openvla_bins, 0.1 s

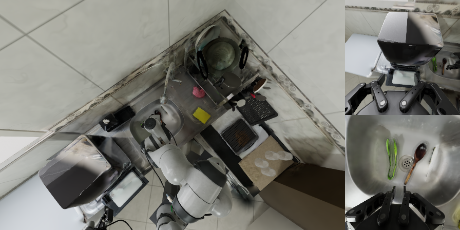R -96 128 1139, 7 23 97, 66 -74 13, 28. L -348 475 703, -40 -17 90, 65 -74 15, 90. Camera 1315, 0 -16 -99

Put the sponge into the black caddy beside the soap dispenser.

146 122 125 127 132 126 160 128 128 128 128 128 128 255
